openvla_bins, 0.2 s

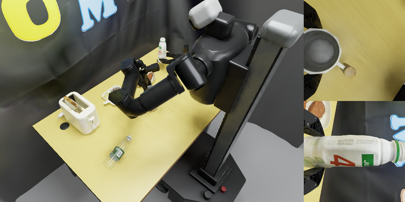R 73 -344 1673, -93 -22 31, 37 -68 63, 61. L 1 -46 1386, 42 61 67, 2 74 -68, 80. Camera 1110, 1 -67 -74

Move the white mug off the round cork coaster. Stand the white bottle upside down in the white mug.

128 128 128 128 128 128 153 143 115 144 128 118 113 207
